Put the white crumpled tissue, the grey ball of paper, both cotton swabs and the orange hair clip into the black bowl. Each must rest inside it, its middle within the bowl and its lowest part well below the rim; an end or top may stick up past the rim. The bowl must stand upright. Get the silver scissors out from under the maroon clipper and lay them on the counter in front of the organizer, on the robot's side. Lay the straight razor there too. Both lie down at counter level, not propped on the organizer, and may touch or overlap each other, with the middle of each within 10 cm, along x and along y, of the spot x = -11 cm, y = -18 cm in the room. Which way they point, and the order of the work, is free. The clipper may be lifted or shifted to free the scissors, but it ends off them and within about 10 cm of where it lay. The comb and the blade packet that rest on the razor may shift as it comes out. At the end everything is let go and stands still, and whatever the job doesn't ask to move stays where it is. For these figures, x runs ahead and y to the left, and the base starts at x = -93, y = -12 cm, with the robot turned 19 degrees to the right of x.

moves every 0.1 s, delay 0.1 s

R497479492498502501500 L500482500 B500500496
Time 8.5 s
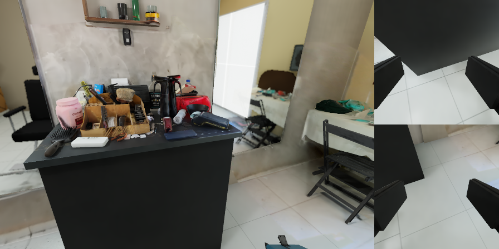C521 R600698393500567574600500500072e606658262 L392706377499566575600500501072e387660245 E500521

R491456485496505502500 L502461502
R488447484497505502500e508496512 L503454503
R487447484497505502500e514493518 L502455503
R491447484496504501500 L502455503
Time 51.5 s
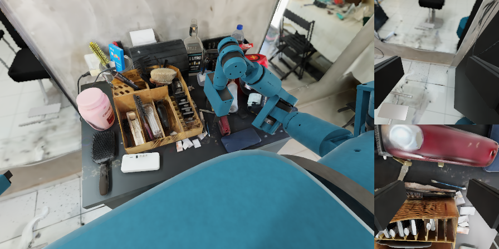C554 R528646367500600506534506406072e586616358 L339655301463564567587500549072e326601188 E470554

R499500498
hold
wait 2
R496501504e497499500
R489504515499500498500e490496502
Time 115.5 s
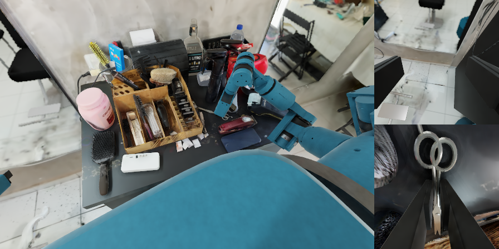C554 R539663381488599508460502408008e605627345 L339655301463564567587499549072e326601188 E470554

R512498495
R513498495
R509499497
R506488498
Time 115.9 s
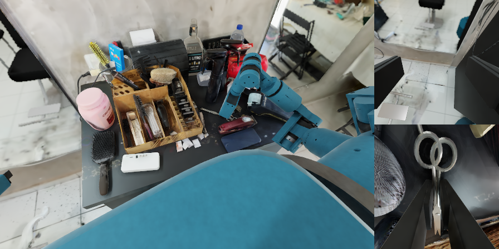C554 R544662379488599508460502408008e608627344 L339655301463564567587499549072e326601188 E470554

R506476499
R503468499
R501465496e484492514
R497471487500492500500e485495510
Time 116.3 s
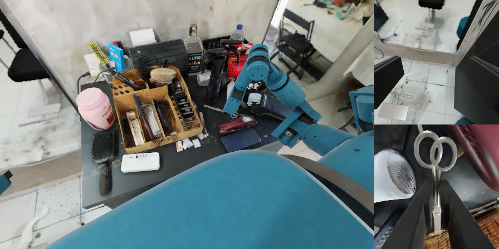C554 R547655377489599507460502409008e608625346 L339655301463564567587499549072e326601188 E470554

R494478479500483501500
R495480477501481501500
R496481477501482500500
R497489487500490500500
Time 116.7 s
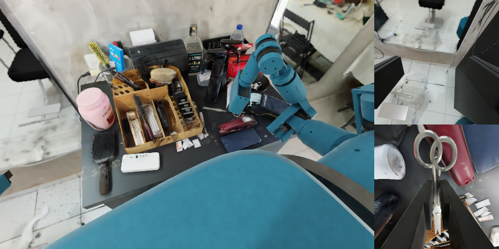C554 R545643368488599504481502402008e603623350 L339655301463564567587499549072e326601188 E470554

R499497498
hold
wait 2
R482497490495498503500e483502502
R449489470486495508500e453505504
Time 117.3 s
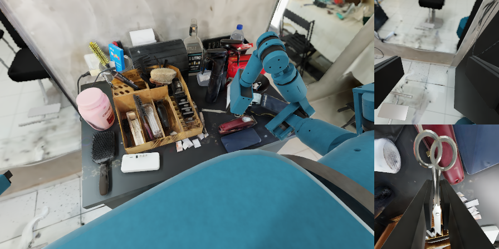C554 R544641365486599502487500401008e600622352 L339655301463564567587499549072e326601188 E470554

R443486466485494508500e447504504
R471491483493496504500e472501502
R494497497
hold
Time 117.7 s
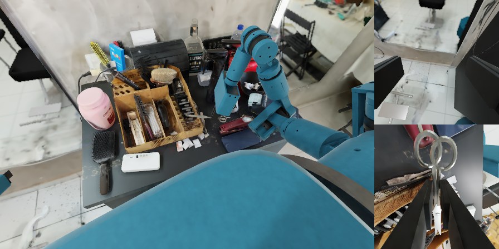C554 R528637356479597486494485401008e586623353 L339655301463564567587499549072e326601188 E470554

hold
hold
R496506495501498499500e497503497
R486520484504492497500e489510490
R475534469507484495500e480518481
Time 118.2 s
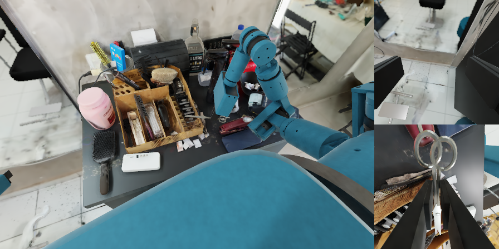C554 R526639355481597488496487401008e584624351 L339655301463564567587499549072e326601188 E470554

R468541455509479496500e474523473
R467538449509477498500e474524469
R472529451507480499500e477519471
R481517466504487500500e485512481
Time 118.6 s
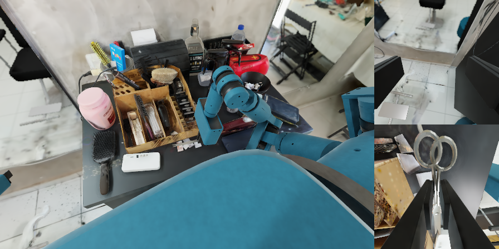C554 R514655337488599496525499403008e575632342 L339655301463564567587499549072e326601188 E470554

R493506486501494500500e494505492
R499501497
hold
hold
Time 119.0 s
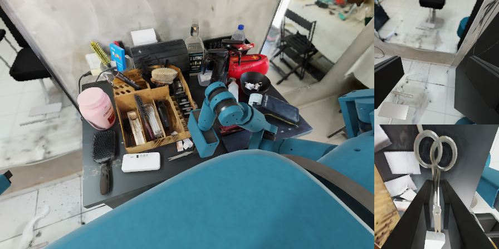C554 R510658331488599497533501406008e572635337 L339655301463564567587499549072e326601188 E470554

hold
R500505500
R500512500
R501514500
R501512500
R501506500500500500514e502506491
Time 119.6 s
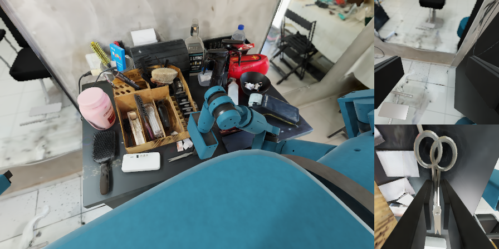C554 R510662331488599497534502406008e574636336 L339655301463564567587499549072e326601188 E470554

R500502500500500500511e499505493
hold
hold
hold
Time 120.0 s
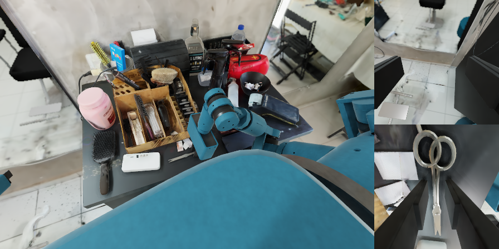C554 R510663331488599497534502406019e575637334 L339655301463564567587499549072e326601188 E470554

hold
R500489500
R500478500
R511471516501492501523
R523469532502484501523
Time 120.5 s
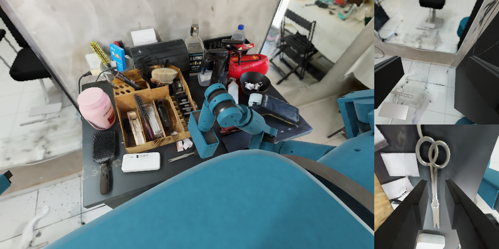C554 R512658332488599496536501407025e573635337 L339655301463564567587499549072e326601188 E470554

R529468539502483500512
R529468539502483500500
R528468539502483500500
R528468538502482500500
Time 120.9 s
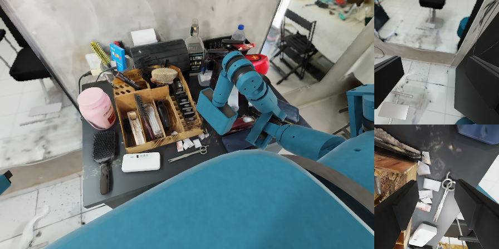C554 R523644346489599495560503420042e580625350 L339655301463564567587499549072e326601188 E470554

R529468538502482500500
R529469539502483500500e529465526
R516482523502491500500e520477516
R505494507
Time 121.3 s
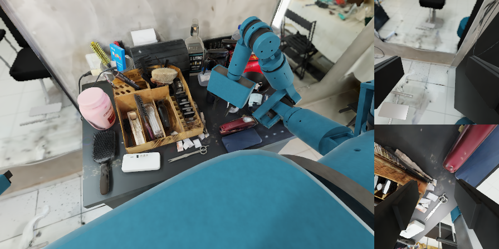C554 R535632361491599496579505439042e589614360 L339655301463564567587499549072e326601188 E470554

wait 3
R500501500e500500500
R498503501500497500500e500501499
R496507502500493500500e499503498
R495510502500490500500e499505496
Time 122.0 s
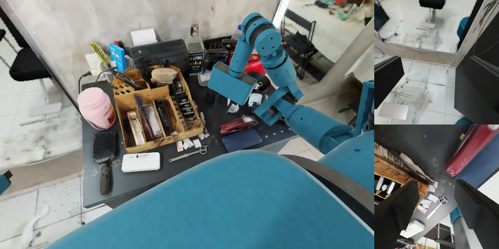C554 R535632363490599496581506442042e590612361 L339655301463564567587499549072e326601188 E470554

R493513502500488500500e499506495
R492516503501486500500e499507494
R492518504501484500500e499509493
R492520504501483500500e499509493
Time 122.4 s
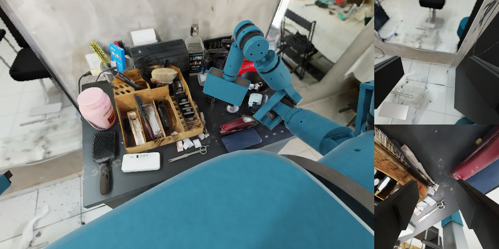C554 R532638364491599495591506460042e590615359 L339655301463564567587499549072e326601188 E470554

R493521504501482500500e500510492
R493522504502482500500e500510492
R493523504502482500500e500510492
R495523504502482499500e499509492
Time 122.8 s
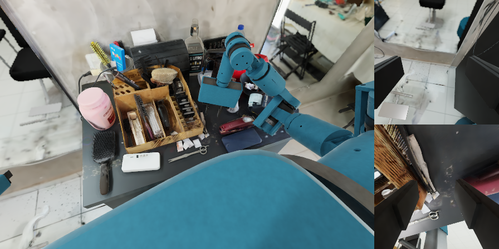C554 R528647366492600496599507487042e589619356 L339655301463564567587499549072e326601188 E470554

R496521504502483499500e499508492
R496519503502484499500e499508493
R498517502501486499500e500507494
R498515502501489499500e500505495
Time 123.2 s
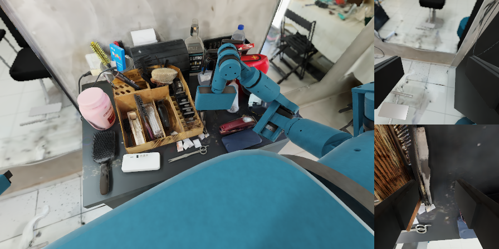C554 R527655368494600497599506513042e589622353 L339655301463564567587499549072e326601188 E470554

R499511502501492499500e500504496
R500506500501495500500e500503497
R500502500e501501499
hold
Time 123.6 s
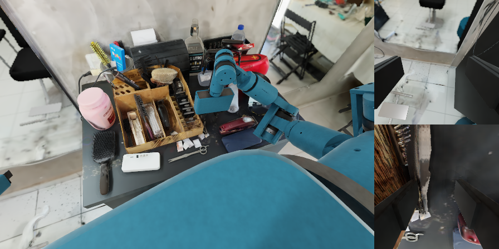C554 R526659369495600498597505523042e589624352 L339655301463564567587499549072e326601188 E470554

hold
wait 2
R499501500500500498500
R499502500501499497500
R499502500502499498500
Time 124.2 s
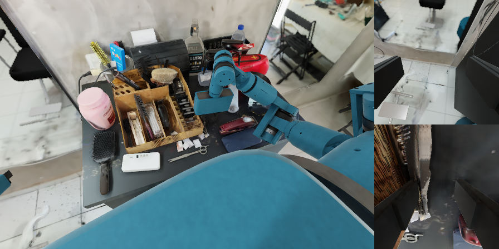C554 R526660368497600498597504524042e588624351 L339655301463564567587499549072e326601188 E470554

R499502500502499498500
R499502499501499497500
R500502500
R500502500
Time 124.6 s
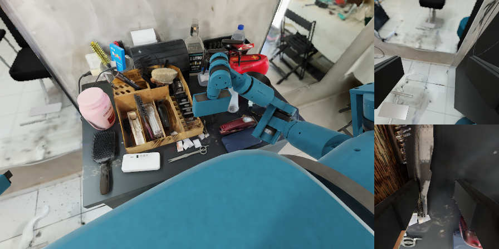C554 R526661368500600500597500525042e587623352 L339655301463564567587499549072e326601188 E470554

R500502500
R500503500
R500503500
R500502500
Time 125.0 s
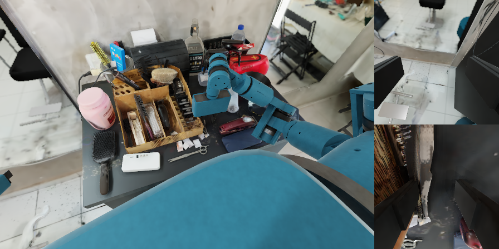C554 R525661369500600500597500525042e587623352 L339655301463564567587499549072e326601188 E470554

R500502500
R500503500
R500503500
R500500500
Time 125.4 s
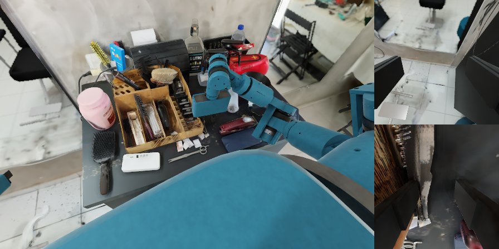C554 R525662369500600500597500525042e587624351 L339655301463564567587499549072e326601188 E470554

R500500500
R501496501
R500497501
R500500500
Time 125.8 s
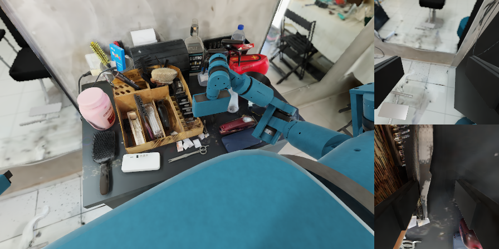C554 R526661369501600500597499525042e587623352 L339655301463564567587499549072e326601188 E470554

R501502500
R504502501
R506500501
R507500502
R508500502
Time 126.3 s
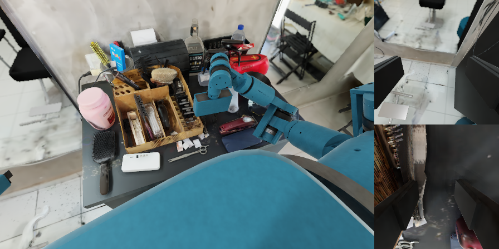C554 R527661370501600500597499525042e588623352 L339655301463564567587499549072e326601188 E470554

R507500502
R504497501
R502495501
R492490498
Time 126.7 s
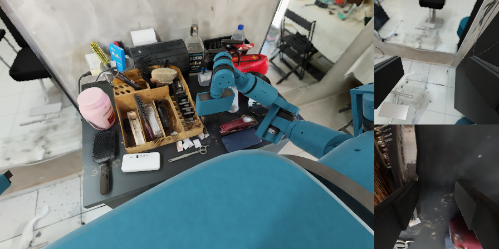C554 R530661370501600500597499525042e589623352 L339655301463564567587499549072e326601188 E470554

R482486495
R486490497
R496497499
hold
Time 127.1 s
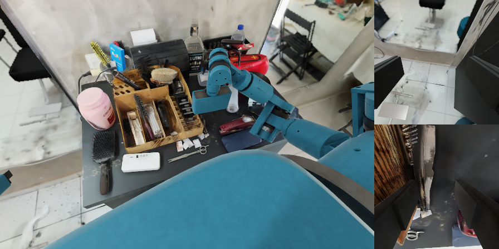C554 R525657369500600500597500525042e585622353 L339655301463564567587499549072e326601188 E470554

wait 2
R499500501
R498501501501499500500
R498502501
R499502501500499501500
R498501501
